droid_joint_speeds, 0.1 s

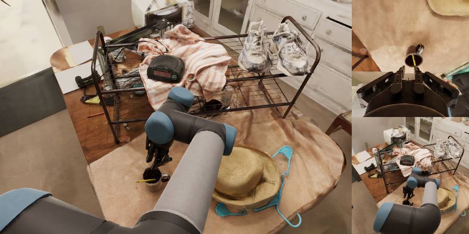R joints -169 -71 99 -95 -76 33, 439 285 147, -40 17 -90, -42 -91 2, 28. Camera 150 8 872, 54 33 -77, 52 -85 0

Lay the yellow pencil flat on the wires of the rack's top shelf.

[0.09, 0.16, -0.35, 0.67, -0.19, -0.73, 0.67]
